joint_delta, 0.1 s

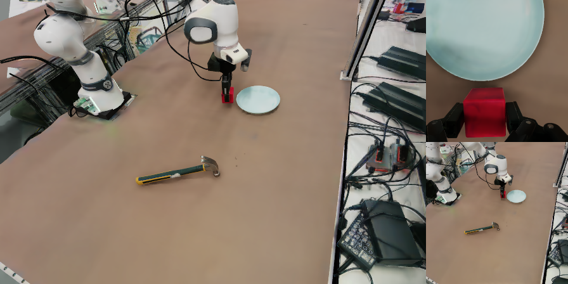R joints 15 24 5 -124 -3 147 6, 524 188 47, -1 -1 -100, 28 -96 1, 50. Camera 851 -533 646, -34 57 -75, 91 41 -11

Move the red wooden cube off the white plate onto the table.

R492472507446499531475459
